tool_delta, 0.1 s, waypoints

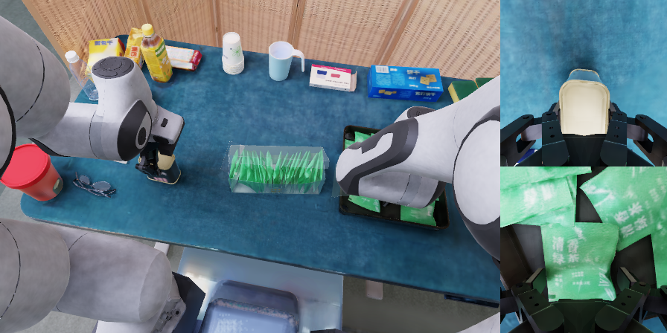R 312 787 333, 0 100 -3, 88 -1 -47, 85. L -236 728 401, -1 100 -2, -23 -2 -97, 45. Camera 810, 0 88 47, 100 0 0

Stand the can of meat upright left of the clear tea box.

R510497508501502500499 L500498508503501502460
